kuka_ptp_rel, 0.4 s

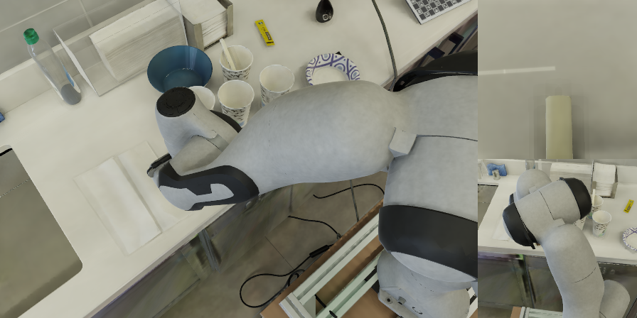R joints 55 26 -29 -123 20 144 62, 513 246 18, 1 -2 -100, -7 -100 2, 50. Camera 173 396 780, 34 -29 -89, -64 -77 1

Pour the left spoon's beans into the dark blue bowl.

PTP_REL {A1 -0.12, A2 0.34, A3 0.20, A4 0.04, A5 0.25, A6 0.28, A7 -0.14}
GRIP(50.0)
